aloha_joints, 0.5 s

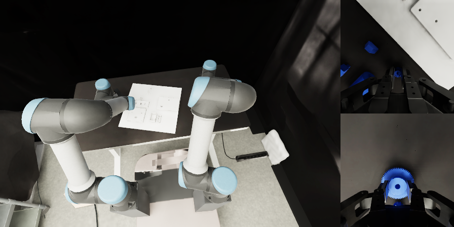R joints -196 -60 102 -131 -90 -3, 618 -285 34, 0 0 -100, -22 -98 0, 31. L joints -186 -67 115 -138 -90 52, 538 332 26, 0 0 -100, -84 -54 0, 12. Camera -170 -14 1076, 53 -2 -85, -7 -100 -2
[-3.242, -1.168, 2.012, -2.413, -1.574, 0.904, 0.14, -3.413, -1.044, 1.773, -2.292, -1.573, -0.051, 0.36]

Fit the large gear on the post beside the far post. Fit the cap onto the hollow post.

[-3.265, -1.223, 1.973, -2.330, -1.573, 0.903, 0.00, -3.413, -1.046, 1.773, -2.295, -1.573, -0.051, 0.00]
